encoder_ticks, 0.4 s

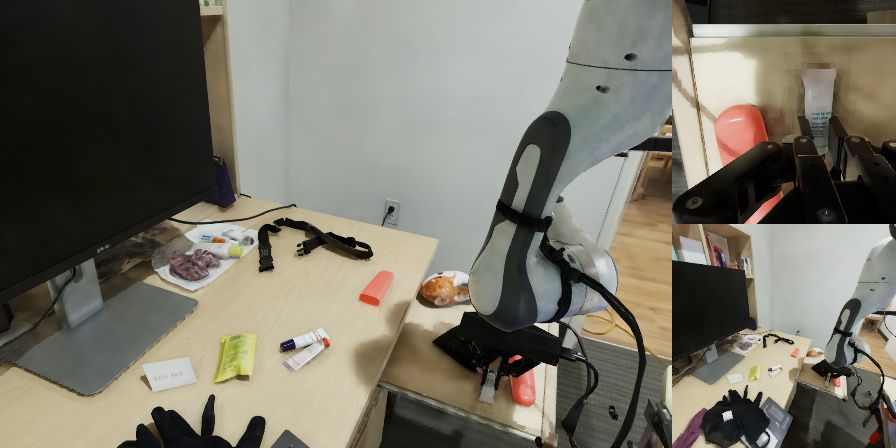R joints -33 43 -1 -139 6 182 41, 350 -257 -48, -1 -2 -100, 99 17 -1, 16. Camera 262 384 536, 49 -74 -46, -82 -57 5
1675,2534,2038,471,2120,4123,2519,16

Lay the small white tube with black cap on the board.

1652,2544,2056,484,2119,4119,2511,27
